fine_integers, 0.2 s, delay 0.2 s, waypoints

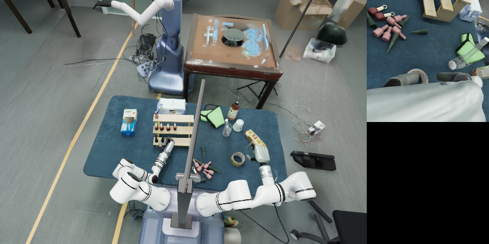R 340 -373 227, 36 55 -75, 92 -7 39, 31, tips -3 99 123, -12 128 143, -19 82 91, -37 86 78, -52 84 64. L 440 188 72, 71 66 -26, 70 -70 13, 20, tips -30 95 114, -26 113 152, -7 83 92, 3 93 75, 22 92 73. Camera -185 -1 1327, 54 4 -84, 10 -99 2
33964,-37348,22676,-19405,-20553,-10497,3128,-318,9856,12310,-1189,12812,14259,-1874,8185,9063,-3744,8606,7803,-5154,8375,6395,43996,18846,7243,-20250,-9544,-16308,1970,-2981,9460,11400,-2586,11330,15198,-725,8254,9243,272,9281,7502,2160,9243,7272

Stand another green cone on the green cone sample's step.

34059,-37258,22746,-19388,-20566,-10476,3092,-302,9918,12221,-1190,12763,14244,-1874,8184,9063,-3744,8606,7803,-5154,8375,6395,43892,18955,6948,-20261,-9607,-16200,3100,-3022,9343,11661,-2654,11535,15290,-725,8254,9242,272,9281,7502,2160,9243,7272
